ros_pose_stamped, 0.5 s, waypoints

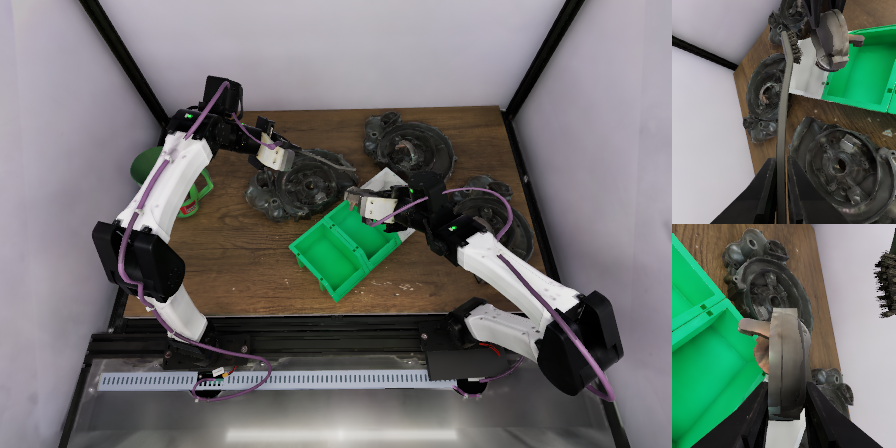R 288 -113 196, 64 56 -52, 71 -17 69, 22. L 372 58 288, 17 -80 -58, -66 35 -67, 6. Camera -141 -13 916, 46 -1 -89, -6 -100 -2
right_pose: {position: {x: 0.2881, y: -0.1127, z: 0.1960}, orientation: {x: 0.588, y: 0.644, z: 0.487, w: 0.054}}
right_gripper: {position: 0.0222}
left_pose: {position: {x: 0.3723, y: 0.0581, z: 0.2884}, orientation: {x: 0.351, y: -0.816, z: 0.450, w: 0.092}}
left_gripper: {position: 0.0060}

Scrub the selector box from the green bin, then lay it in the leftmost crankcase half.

right_pose: {position: {x: 0.2952, y: -0.1055, z: 0.2300}, orientation: {x: 0.554, y: 0.628, z: 0.542, w: 0.064}}
right_gripper: {position: 0.0000}
left_pose: {position: {x: 0.3719, y: 0.0615, z: 0.2986}, orientation: {x: 0.344, y: -0.819, z: 0.454, w: 0.066}}
left_gripper: {position: 0.0000}
